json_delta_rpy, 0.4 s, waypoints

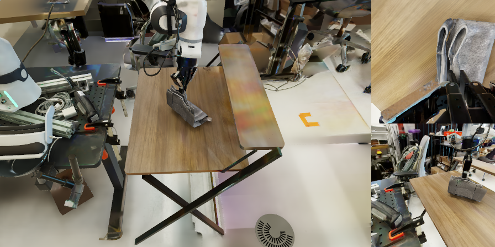R 636 10 133, -14 -16 -98, 62 75 -21, 9. Camera 653 -761 782, -1 67 -74, 100 0 -1

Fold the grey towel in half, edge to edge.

{"arm": {"position": {"x": 37.2, "y": 20.8, "z": -41.2}, "rotation": {"roll": -5.2, "pitch": 4.0, "yaw": -0.2}, "grip": 0.00}}
